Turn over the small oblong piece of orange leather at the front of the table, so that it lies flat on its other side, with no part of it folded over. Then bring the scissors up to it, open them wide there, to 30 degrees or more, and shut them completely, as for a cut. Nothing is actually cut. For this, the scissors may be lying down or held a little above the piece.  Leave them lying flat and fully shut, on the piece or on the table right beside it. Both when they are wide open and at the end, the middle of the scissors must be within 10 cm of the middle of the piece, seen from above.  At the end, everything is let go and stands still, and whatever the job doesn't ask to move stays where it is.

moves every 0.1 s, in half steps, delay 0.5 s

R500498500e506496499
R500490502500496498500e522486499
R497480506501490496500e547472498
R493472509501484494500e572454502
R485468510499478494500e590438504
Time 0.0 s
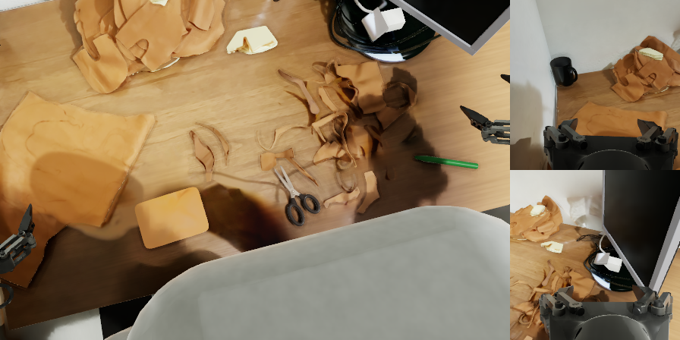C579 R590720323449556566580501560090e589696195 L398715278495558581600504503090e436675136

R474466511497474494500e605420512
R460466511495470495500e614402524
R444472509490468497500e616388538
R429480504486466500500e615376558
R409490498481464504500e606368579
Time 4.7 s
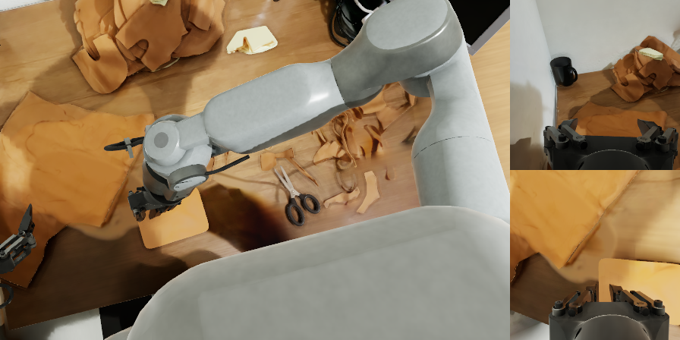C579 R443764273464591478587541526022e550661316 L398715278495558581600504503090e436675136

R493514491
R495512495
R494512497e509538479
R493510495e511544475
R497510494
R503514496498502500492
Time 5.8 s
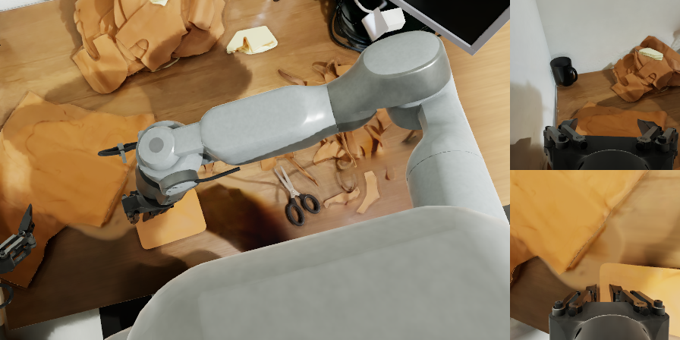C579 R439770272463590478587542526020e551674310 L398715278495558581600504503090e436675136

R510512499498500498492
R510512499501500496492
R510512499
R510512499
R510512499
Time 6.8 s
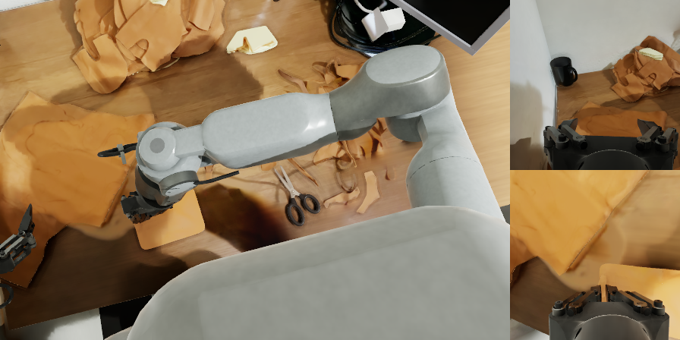C579 R438771272463590478587542526009e552678307 L398715278495558581600504503090e436675136

R510512499
R510512499
R510512499
R510512499
R512486498500502498492
R513462494
R507442493500504500492
R496434497e512500500
R493436495500504500492e507506495
R487436490
R489460490
R492482497
hold
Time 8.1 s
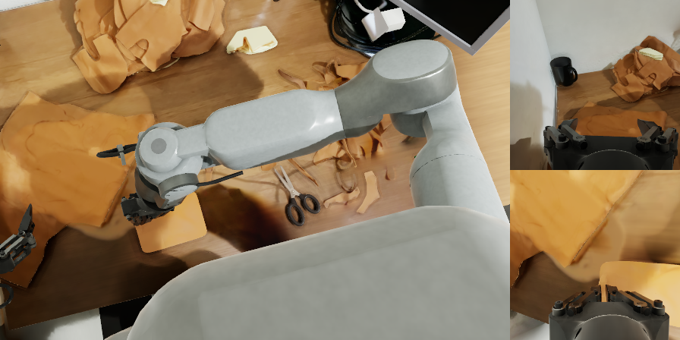C579 R440762270464591479588541525009e553677308 L398715278495558581600504503090e436675136

hold
hold
R485460494500502500492
R470418486500504500492
R462398483501504504492
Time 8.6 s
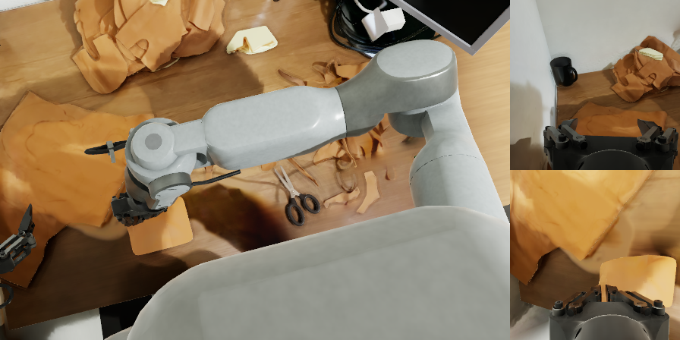C579 R439754269463591479588541523009e553676308 L398715278495558581600504503090e436675136

R472406484e473494502
R487436490e484500498
R489454492
R504486499
R512504504
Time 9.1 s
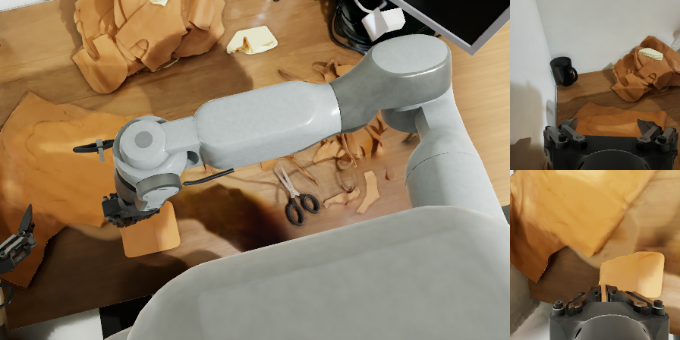C579 R436744268464591480589540520009e550675309 L398715278495558581600504503090e436675136

R527522508
R537532509
R553536511
R565538515
R571542516497502504492
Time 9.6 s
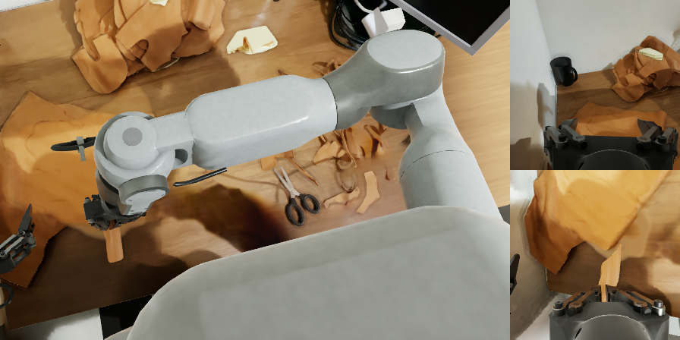C579 R434733266462591481589541520009e548673310 L398715278495558581600504503090e436675136

R568544517497502508492e605520468
R559538512497502506492e585520467
R553540509494504511492
R555542512493502519492
R561546514494502513492
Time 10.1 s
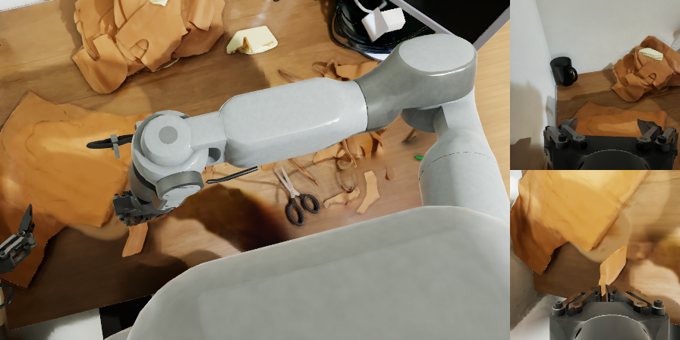C579 R445740269460590481588544521009e562675308 L398715278495558581600504503090e436675136

R565548515493504519492
R561548512492502529492
R561546510492504515492
R553542511492504517492
R537528507492500529492
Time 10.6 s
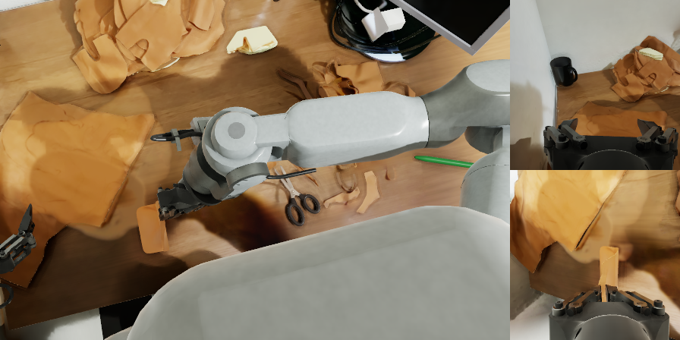C579 R456748271450584478582554519009e583677300 L398715278495558581600504503090e436675136

R545536510494502515492
R539528509494504517492e532478486
R528516504492502527492e526478489
R538526505494500515492
R529522506496500516492
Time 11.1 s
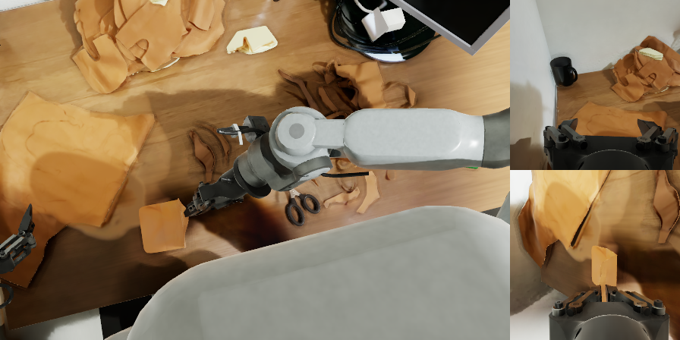C579 R466755273430566473564575516009e603674289 L398715278495558581600504503090e436675136

R520510503495500522492
R526518502494502517492e502496500
R520514501494502511492e497492510
R516512502497500510492
R511508506498500512492
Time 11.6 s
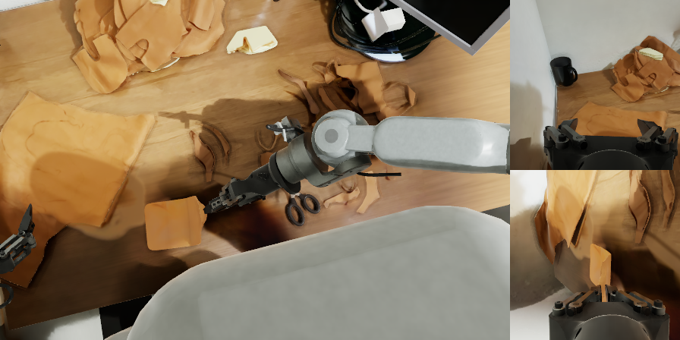C579 R471758275420552471551585512009e609671285 L398715278495558581600504503090e436675136

R512510502496500512492
R512510498496500514492e488504511
R510510497496500514492e484504514
R508510497497498506492
R504506499498498502518
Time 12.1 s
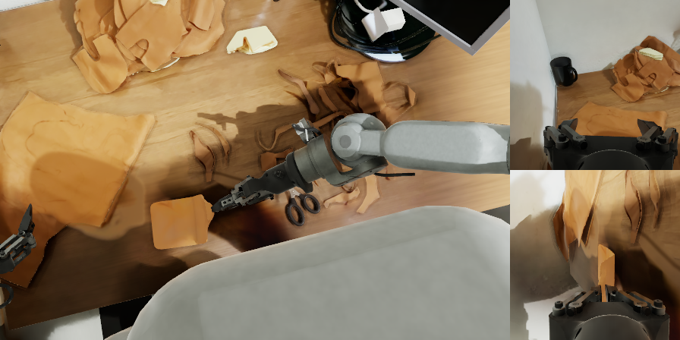C579 R475759276412537470536593508009e609671285 L398715278495558581600504503090e436675136

R500500498500500502518
R500502498500500500515
R501502496500500500505
R501502496
hold
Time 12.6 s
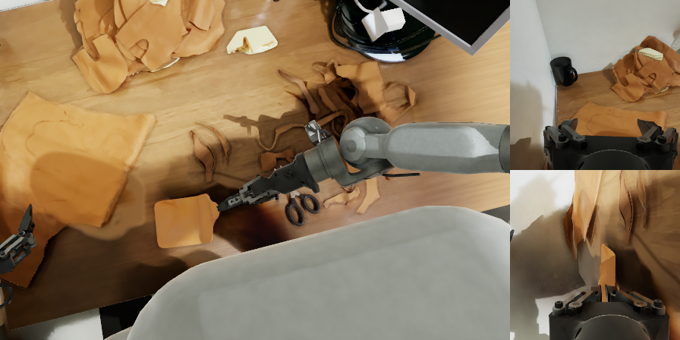C579 R477760276409529469528596506010e608672287 L398715278495558581600504503090e436675136

hold
hold
hold
hold
hold
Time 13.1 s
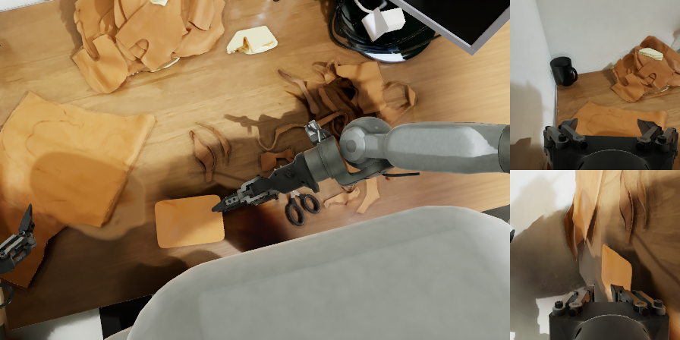C579 R477760276409528469528596506026e607672287 L398715278495558581600504503090e436675136

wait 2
R537484509501500494500
R574470518502500488500
R577472525513502482500
R556480520523504477500e553424485
R548468504532506472500e558414474
R559462500537506467500
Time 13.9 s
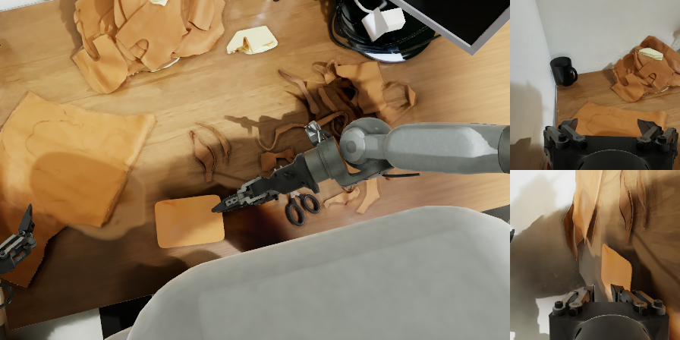C579 R478759275410529468528596505026e610669286 L398715278495558581600504503090e436675136

R568460493539506467500
R570466489541506467500
R571476481539506465505
R569480479537506465505
R568492475537506467500
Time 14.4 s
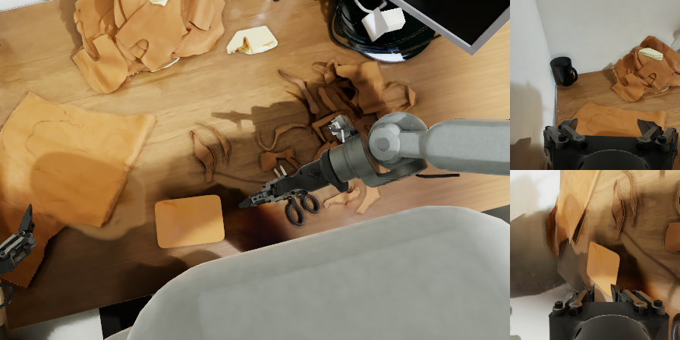C579 R492755278417551478547586521026e621654281 L398715278495558581600504503090e436675136

R568502473537506467500
R563524470535506464500
R552538473535506464500
R524550475530504470500
R503556480526502473500
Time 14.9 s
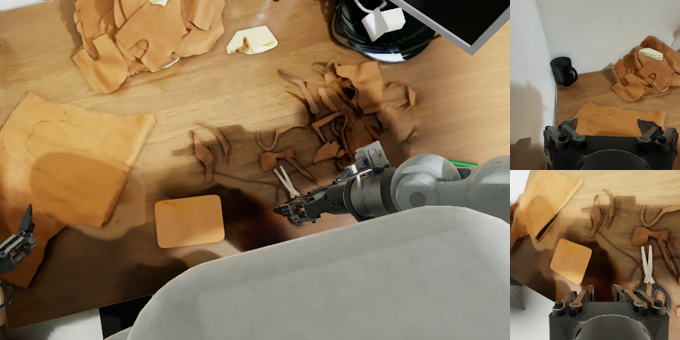C579 R509751277438578506571554545030e631640269 L398715278495558581600504503090e436675136

R487550488519500482500
R479540491510498489500
R488522498505500495500
R494506501
hold
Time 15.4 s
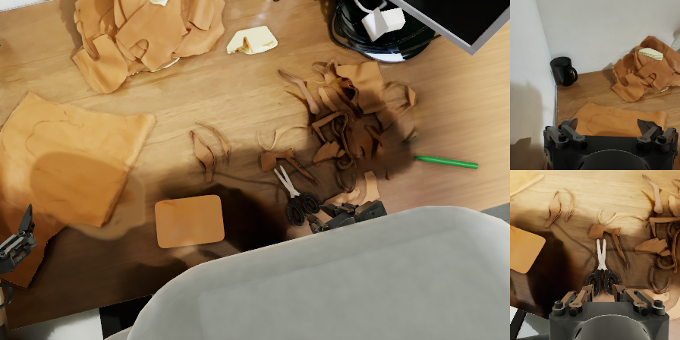C579 R524759276466585539585511551030e628651273 L398715278495558581600504503090e436675136

hold
hold
hold
hold
R498518514
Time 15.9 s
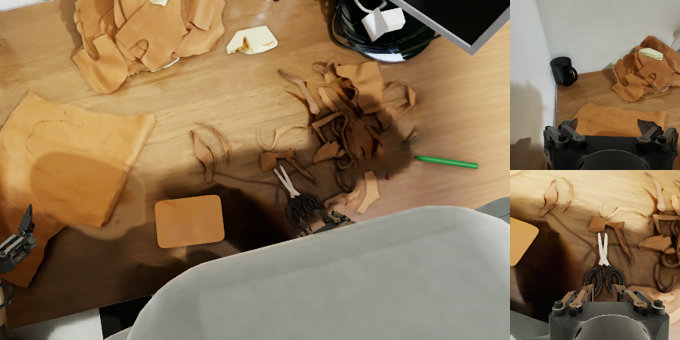C579 R522765275472585545586501551030e619666278 L398715278495558581600504503090e436675136

R495534524
R489534525
R487526518
R491514509500500502470
R494506503500500502470
R498500502500500500480
R498500502500500500487
R498500502500500500487
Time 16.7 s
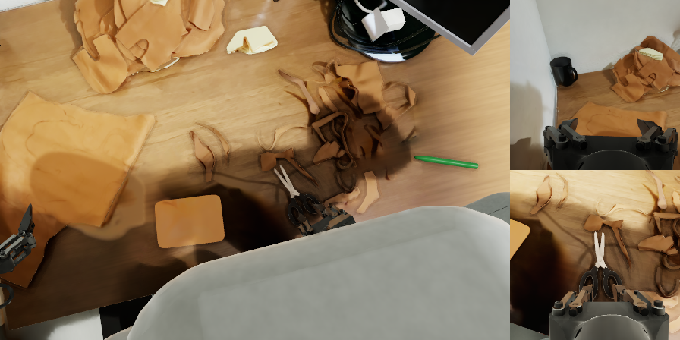C579 R522771279473585545586501551030e617667278 L398715278495558581600504503090e436675136

R498500502500500500487
R498480502
R500460500
R500448500
R502448502
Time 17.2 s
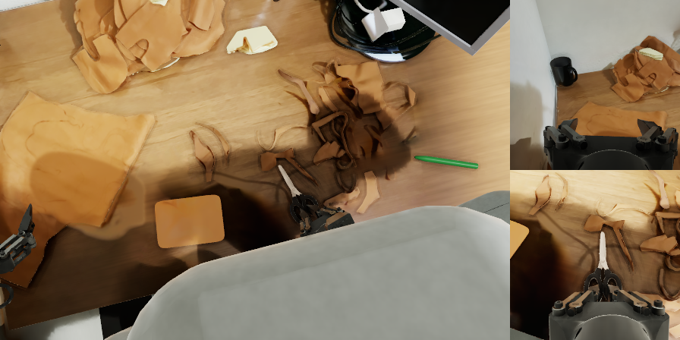C579 R521772280472585545586501551014e617668279 L398715278495558581600504503090e436675136

R500468502
R500486502
hold
hold
hold
hold
